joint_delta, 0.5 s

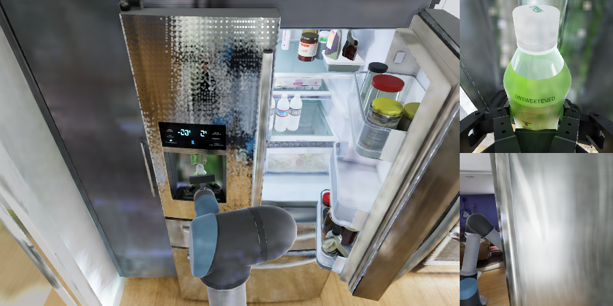R joints -167 -74 126 -201 -92 1, 576 260 225, 84 15 -52, 18 -98 0, 53. Camera -268 146 1106, 77 0 -64, 0 -100 0

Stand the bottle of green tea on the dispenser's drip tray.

R499568409524501498460
